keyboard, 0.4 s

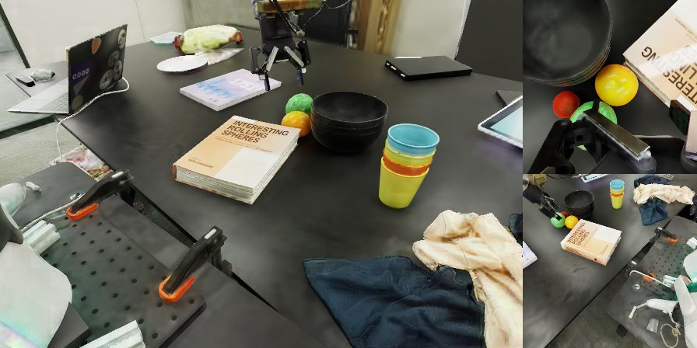R 50 289 749, 15 89 -43, -95 1 -31, 83. Camera 401, -1 59 81, 100 2 0

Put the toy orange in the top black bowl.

> d3 f20 s10
